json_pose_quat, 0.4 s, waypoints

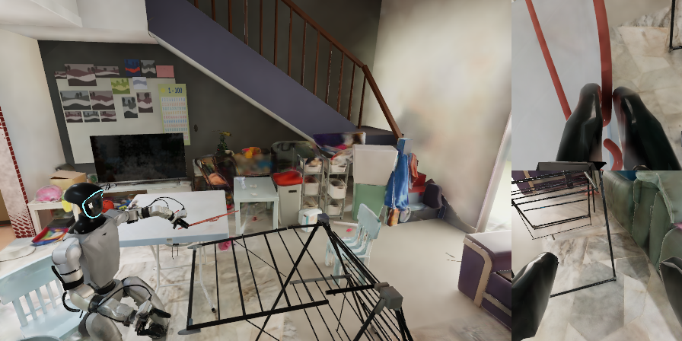R 389 -168 15, 95 10 -31, 7 -99 -10, 72. L 221 461 82, 63 36 -69, 20 -93 -31, 7. Camera 880 -881 907, -15 94 -31, 99 16 0
{"right": {"position": [0.389, -0.168, 0.015], "rotation": [0.059, -0.810, 0.001, -0.584], "gripper": 0.072}, "left": {"position": [0.221, 0.461, 0.082], "rotation": [0.182, -0.918, -0.037, -0.350], "gripper": 0.007}}

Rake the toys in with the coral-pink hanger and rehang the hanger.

{"left": {"position": [0.083, 0.506, 0.081], "rotation": [0.262, -0.917, -0.217, -0.209], "gripper": 0.000}}
